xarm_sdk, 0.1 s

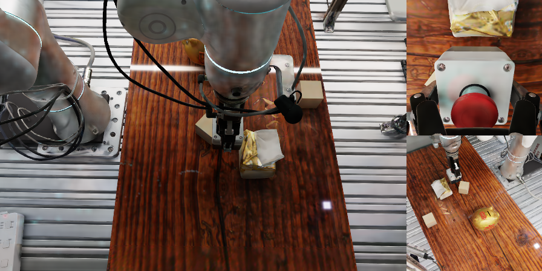R 403 -81 139, 1 0 -100, -1 -100 0, 73. Camera 354 -372 803, -1 38 -92, 100 2 0
arm.set_servo_cartesian([403.0, -81.1, 138.9, 180.0, -0.6, -0.3])
arm.set_gripper_position(656)

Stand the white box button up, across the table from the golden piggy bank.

arm.set_servo_cartesian([368.9, -142.9, 106.9, 180.1, -0.2, -0.8])
arm.set_gripper_position(298)
